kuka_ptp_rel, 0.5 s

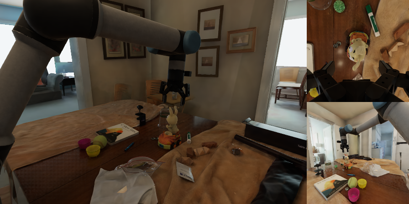R joints -186 -58 66 -90 -92 -20, 687 54 208, -14 -2 -99, 25 -97 -1, 85. Camera 116 -452 419, 64 72 -26, 75 -66 -1

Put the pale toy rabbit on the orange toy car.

PTP_REL {A1 0.00, A2 0.04, A3 0.03, A4 -0.06, A5 0.00, A6 0.00}
GRIP(84.6)
